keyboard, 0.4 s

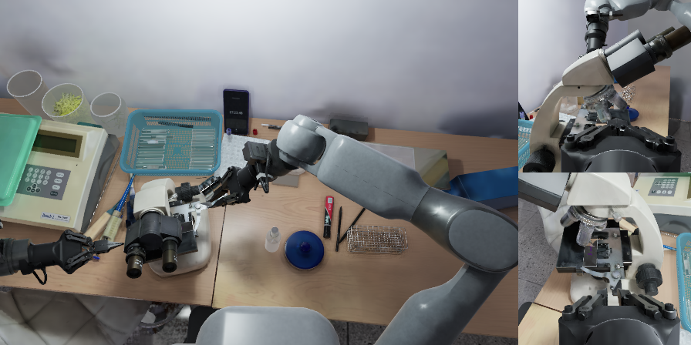R -106 865 351, -64 75 -15, -23 -1 97, 17. L -304 825 235, 94 25 23, 24 0 -97, 0. Camera 1069, 1 89 45, 100 -1 0

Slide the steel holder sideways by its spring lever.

R> a6 f7 s1
